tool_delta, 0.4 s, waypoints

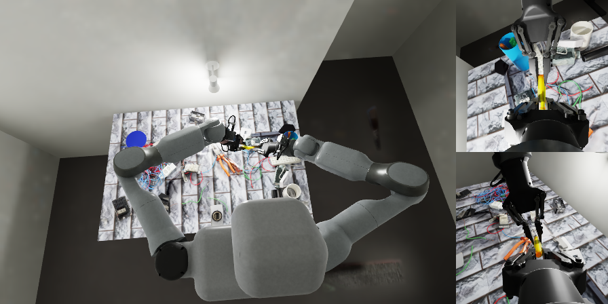R 108 1133 424, -66 71 25, 35 0 94, 16. L 77 1153 435, 54 84 6, -22 22 -95, 16. Camera 1354, -1 94 34, 100 1 0

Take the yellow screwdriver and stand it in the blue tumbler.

R499499500500500500484 L502501500500500500523
